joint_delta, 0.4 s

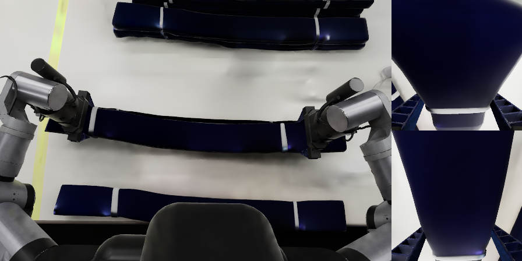R joints -31 -65 18 -96 -73 92 22, 350 -353 125, 0 3 -100, -100 -3 0, 96. L joints -40 60 -22 -83 69 95 -13, 396 352 123, 0 -3 -100, 99 -11 0, 95. Camera 159 -9 1003, 24 0 -97, 1 -100 0

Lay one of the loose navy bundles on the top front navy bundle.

R431524566634517465434459 L423452421594471464507459
